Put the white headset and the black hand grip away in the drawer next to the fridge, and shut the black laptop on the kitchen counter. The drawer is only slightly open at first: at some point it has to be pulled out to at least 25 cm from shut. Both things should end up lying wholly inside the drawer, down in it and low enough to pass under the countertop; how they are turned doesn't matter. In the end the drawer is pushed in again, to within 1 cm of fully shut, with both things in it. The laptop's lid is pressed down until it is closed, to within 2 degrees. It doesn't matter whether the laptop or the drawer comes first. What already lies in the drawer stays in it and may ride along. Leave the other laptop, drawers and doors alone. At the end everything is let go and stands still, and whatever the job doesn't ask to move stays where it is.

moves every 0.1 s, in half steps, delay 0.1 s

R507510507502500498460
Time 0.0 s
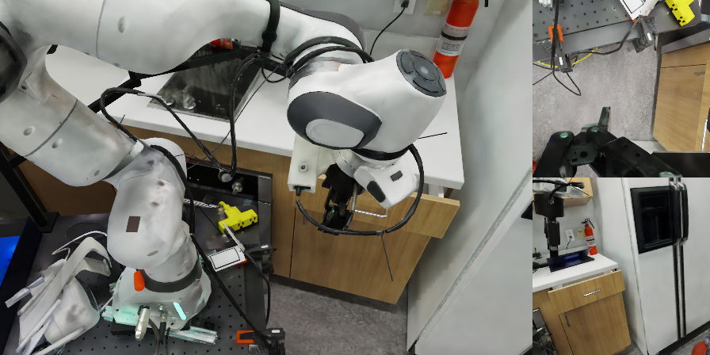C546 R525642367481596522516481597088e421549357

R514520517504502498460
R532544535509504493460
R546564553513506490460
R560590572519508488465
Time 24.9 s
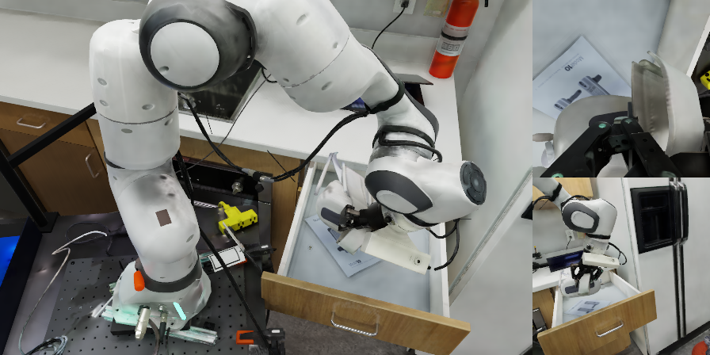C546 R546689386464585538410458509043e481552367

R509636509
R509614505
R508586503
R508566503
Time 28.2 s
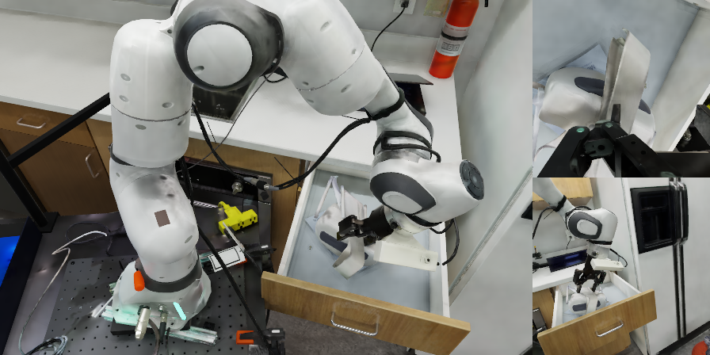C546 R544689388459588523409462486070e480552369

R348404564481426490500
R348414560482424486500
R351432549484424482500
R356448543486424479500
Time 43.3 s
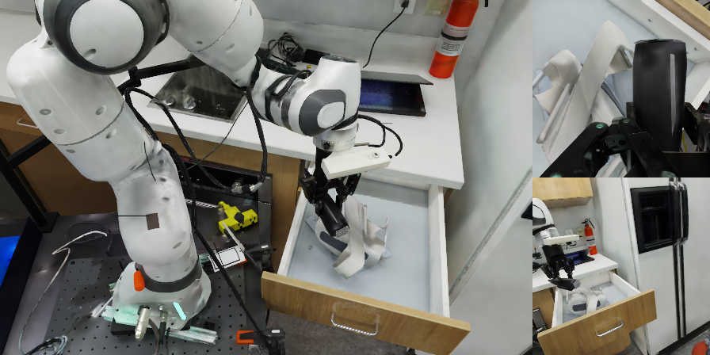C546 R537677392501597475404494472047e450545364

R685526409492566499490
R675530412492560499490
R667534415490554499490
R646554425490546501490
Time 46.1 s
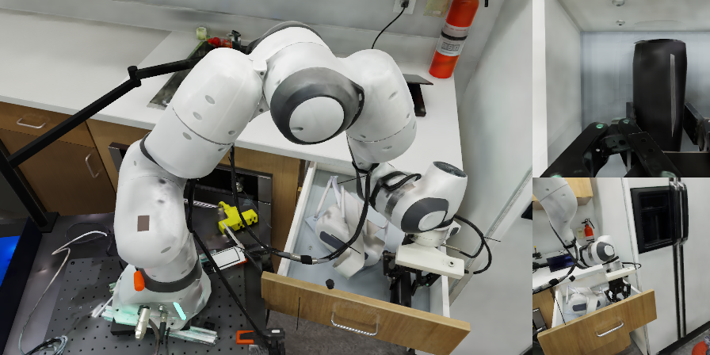C546 R583723369490596475404497527047e510574371

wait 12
R496486500500500500515
R496472500500500500515
R496436500500500500515
R496400498500500500508
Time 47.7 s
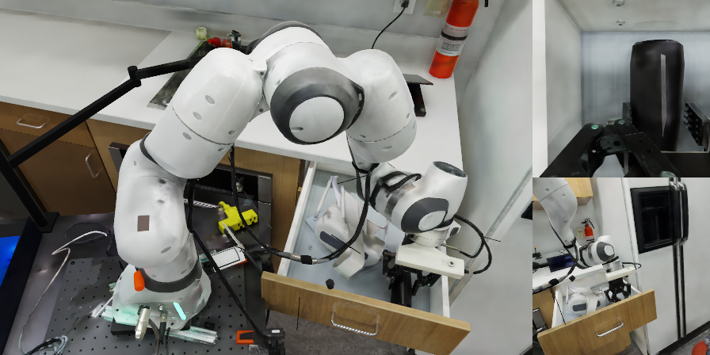C546 R583723369490596475404497527062e509572371

R494356499
R490328501
R482330498
R475346497506498503500
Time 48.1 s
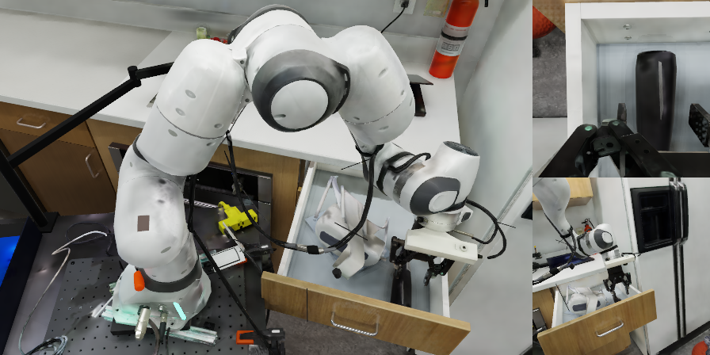C546 R585707369491596472404499528061e503567370

R465380476517504504500
R461408456525508505500
R456444431535514504500
R454468413541518503500
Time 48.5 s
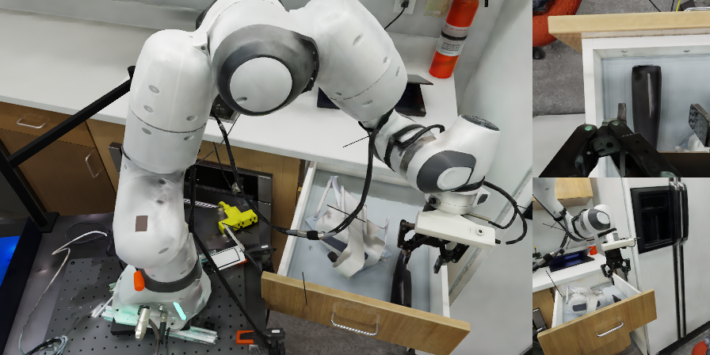C546 R584690365490597477405498531061e493558366

R447484391551522502500
R448494377558526499500
R454500374562528497500
R460502378560528493500
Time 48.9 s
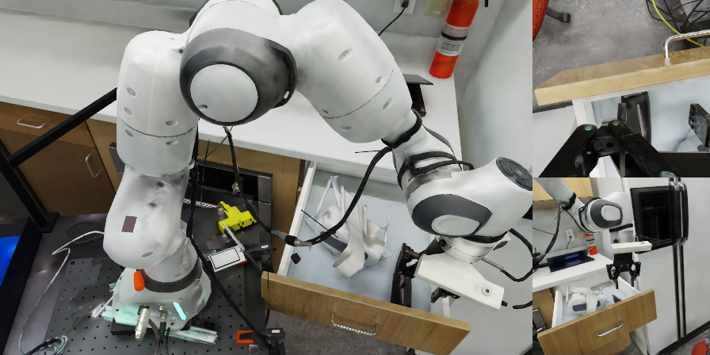C546 R576689344485599506412484544061e489556356

R469516403558528493500
R478530428558526495500
R491556455558526495500
R505574469558526495500
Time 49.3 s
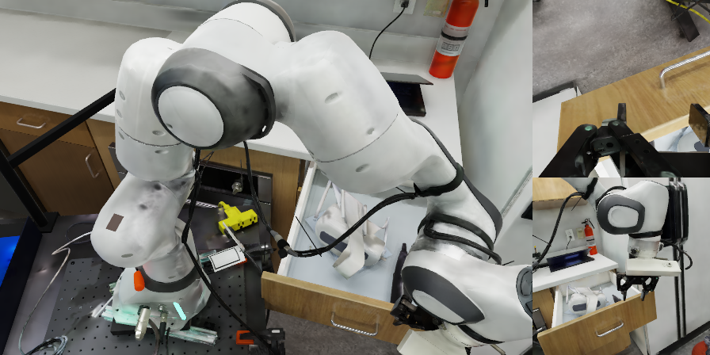C546 R569692330489594531419474552061e490557347

R519596488560528495500
R526612501560528495500
R533616510558526493500
R536614514553524492500
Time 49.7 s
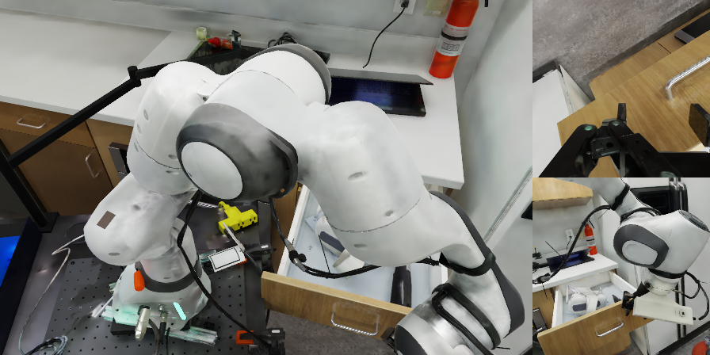C546 R566706327495583556428458556061e498567336

R540598520547522491500
R543584523541520491500
R546556529529512491500
R546534533519508490500
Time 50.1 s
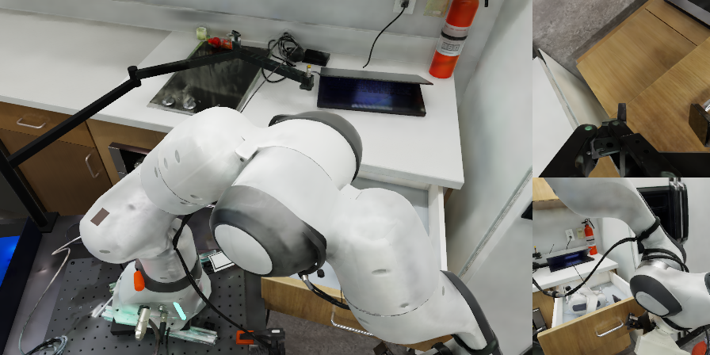C546 R567723330502569572435446554061e506581325

R543512525511504489500
R538496516507502489500
R530488503505502489500
R526488497503502490500
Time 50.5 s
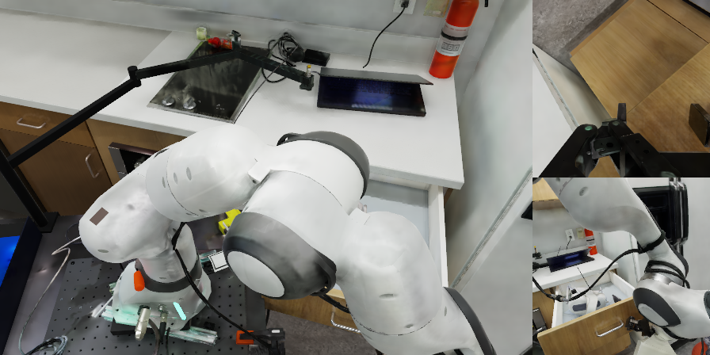C546 R569727334504565576436444552061e509587323

R522490498503502490500
R520490498505502489500
R516492498503502492500
R510494499
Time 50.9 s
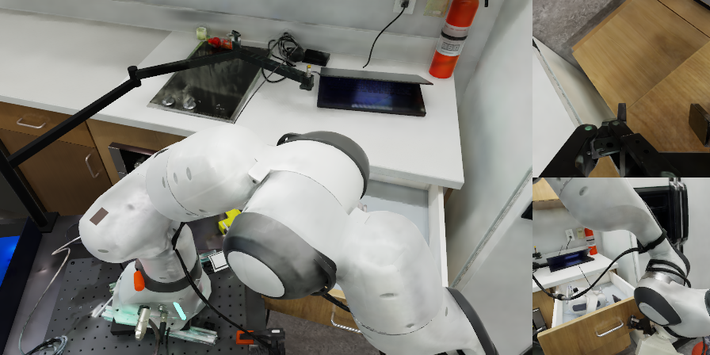C546 R572726334506565576435445552061e509587323

R504496498
hold
hold
hold
